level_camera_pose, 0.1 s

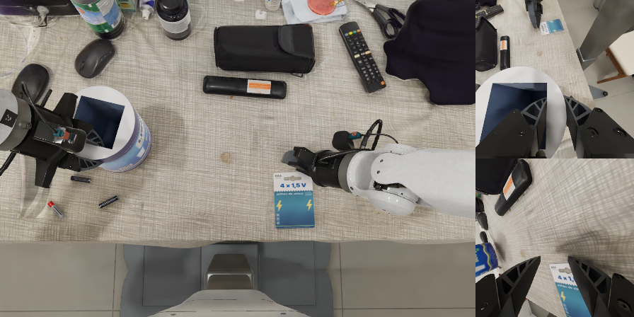R 136 823 119, -54 81 22, 75 58 -30, 49. L -229 669 117, 41 91 -9, -22 0 -98, 27. Camera 849, 2 99 16, 100 -2 0
R534706280446581522575558470049 L443667279541591491478500402027

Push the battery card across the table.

R535706278446582521576558469050 L441667276541591491479500402000
